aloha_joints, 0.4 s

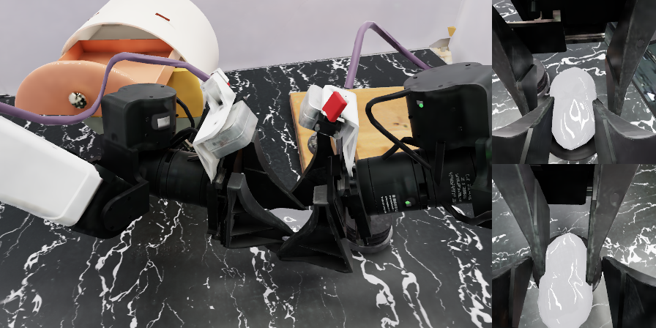R joints 34 67 19 23 -38 -13, 199 -51 106, 25 91 -34, 96 -28 -3, 69. L joints -39 105 42 45 69 16, 198 -53 111, -31 -94 -10, -95 31 1, 36. Camera -49 4 433, 73 -3 -68, -10 -99 -6
[-0.681, 1.834, 0.731, 0.792, 1.198, 0.277, 0.41, 0.587, 1.176, 0.339, 0.406, -0.661, -0.226, 0.78]

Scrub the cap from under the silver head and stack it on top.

[-0.587, 1.737, 0.624, 0.803, 1.195, 0.275, 0.27, 0.587, 1.174, 0.340, 0.426, -0.661, -0.220, 0.62]
